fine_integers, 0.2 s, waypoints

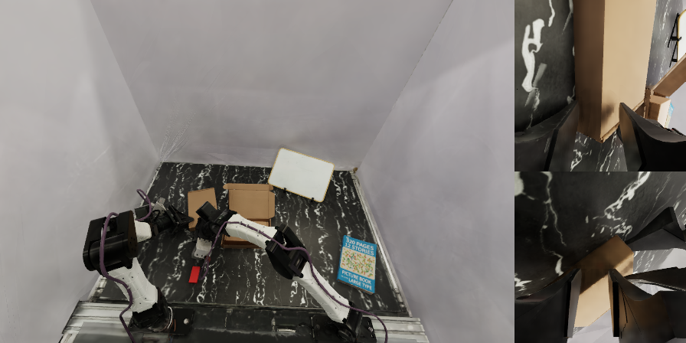R 332 245 34, 6 59 -81, -4 81 59, 32. L 368 310 31, 71 -51 -50, 19 -54 82, 40. Camera -104 6 887, 68 0 -73, 3 -100 3
33151,24494,3383,-271,29187,9480,3235,36781,30966,3130,20828,6609,7589,4019

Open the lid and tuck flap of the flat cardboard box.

33128,24010,2202,42,29408,9121,3096,37069,30458,4815,20492,6578,7637,4026
